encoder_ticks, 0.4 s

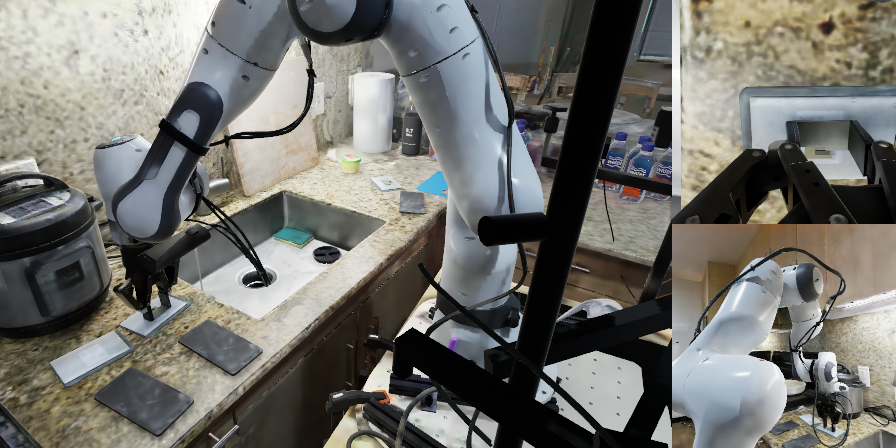R joints 19 28 0 -118 -1 147 19, 555 198 18, 0 0 -100, -3 100 0, 41. Camera -89 639 577, 42 -78 -47, -88 -48 0
2269,2370,2049,700,2033,3722,2269,41

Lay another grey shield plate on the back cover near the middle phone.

2267,2372,2050,704,2034,3722,2261,26
